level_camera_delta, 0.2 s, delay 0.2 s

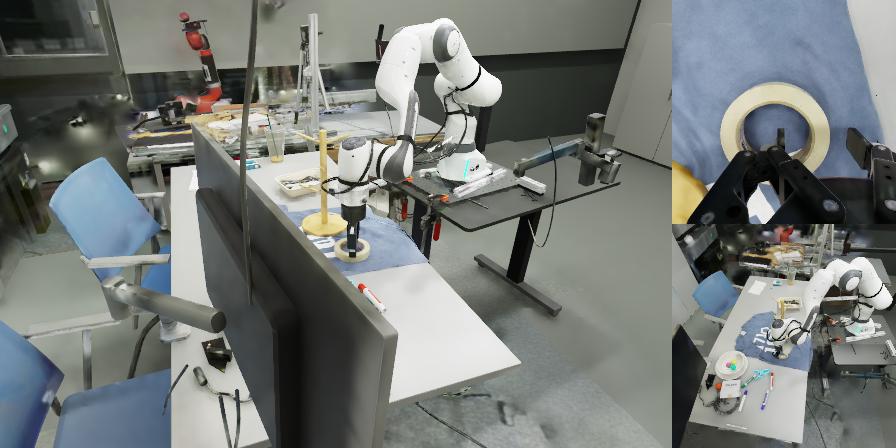R 53 708 1112, 2 100 1, -10 1 -99, 63. Camera 749, 0 49 87, 100 0 0

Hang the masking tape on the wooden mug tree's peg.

R496513497499500503501
